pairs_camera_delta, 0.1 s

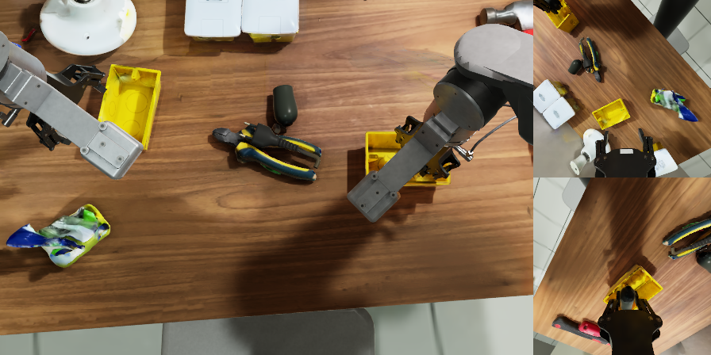R 203 -25 835, 1 24 97, -66 -73 19, 30. L -233 -82 768, 12 11 99, -58 81 -2, 70. Camera 850, -1 -24 -97

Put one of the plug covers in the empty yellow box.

R: position x=+1 y=+0 z=+4 rotation rx=+0.0 ry=+0.0 rz=+0.3 grip=+13 | L: position x=+0 y=+0 z=+0 rotation rx=+0.0 ry=-0.1 rz=+0.0
